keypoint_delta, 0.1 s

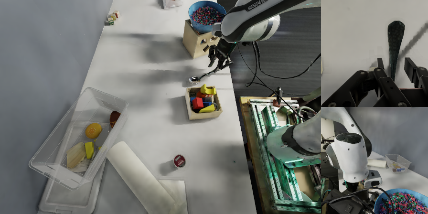R 258 597 524, -16 98 -10, 50 0 -87, 38. Camera 627, -2 89 45, 100 2 0

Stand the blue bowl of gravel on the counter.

R506429497498497518499503508
